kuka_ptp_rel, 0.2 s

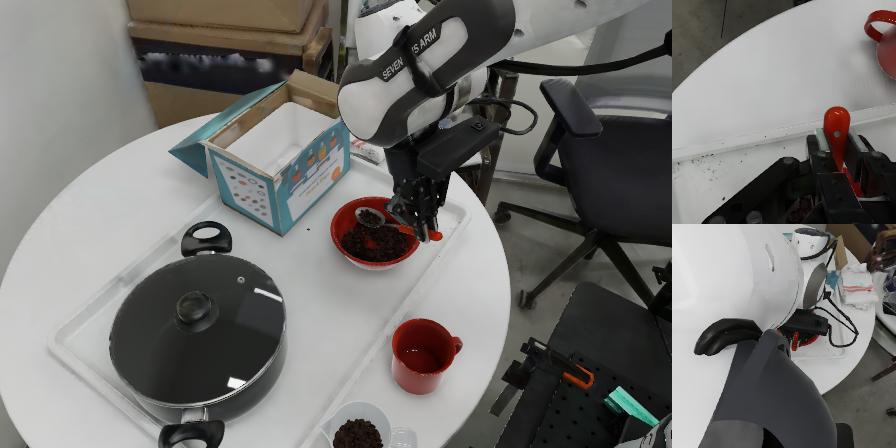R joints 11 15 -29 -129 4 121 -9, 418 -136 137, -36 8 -93, 19 98 1, 17. Camera 221 381 749, 39 -54 -74, -81 -58 0

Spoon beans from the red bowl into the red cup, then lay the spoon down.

PTP_REL {A1 -0.11, A2 -0.08, A3 0.11, A4 -0.05, A5 -0.04, A6 -0.03, A7 0.02}
GRIP(0.2)
